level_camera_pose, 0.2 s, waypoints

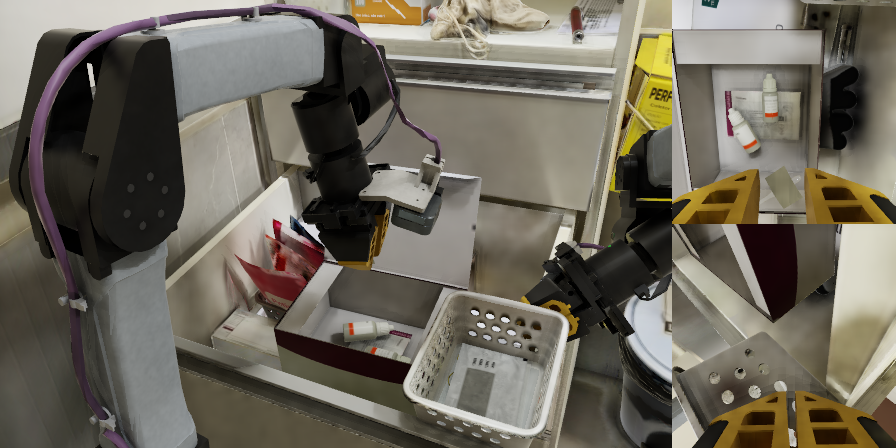R 171 459 473, -85 51 -15, 52 75 -42, 0. L 3 388 531, 20 98 -6, -39 3 -92, 19. Camera 239, -5 54 84, 100 9 0
R543615368415551485552575458000 L501597383520598494461503408019

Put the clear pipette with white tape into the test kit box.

R545612368420559487558570459001 L498622388522597489455500411014
